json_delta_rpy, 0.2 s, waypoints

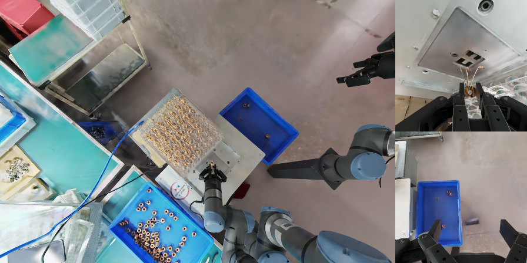R 376 -348 438, 45 -1 -89, 1 -100 2, 88. L 424 210 78, 49 -49 -72, 71 70 1, 20. Camera 449 301 1020, 17 -16 -97, -64 -77 1

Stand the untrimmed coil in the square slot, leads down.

{"left": {"position": {"x": -0.4, "y": -0.6, "z": -21.2}, "rotation": {"roll": -0.4, "pitch": 0.0, "yaw": 0.1}, "grip": 0.00}}
